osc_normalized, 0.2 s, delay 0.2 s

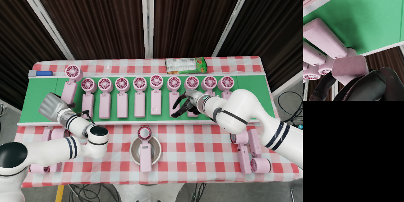R 435 -79 215, -14 89 -42, 78 -16 -60, 44, tips -30 95 116, -47 129 134, -42 84 79, -49 82 58, -69 84 49. L 491 342 149, 68 -19 -71, 39 91 13, 48, tips 17 93 120, 37 131 140, 40 86 94, 46 86 65, 62 90 52. Camera 209 -6 889, 37 1 -93, 3 -100 0

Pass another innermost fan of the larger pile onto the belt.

[0.000, 0.000, 0.000, 0.000, 0.000, 0.000, 0.05, 0.000, 0.000, 0.000, 0.000, 0.000, 0.000, 0.000, 0.000, 0.000, 0.000, 0.000, 0.000, 0.000, 0.000, 0.000, -0.006, 0.011, -0.132, -0.012, 0.003, 0.041, 0.50, 0.000, 0.000, 0.000, 0.000, 0.000, 0.000, 0.000, 0.000, 0.000, 0.000, 0.000, 0.000, 0.000, 0.000, 0.000]
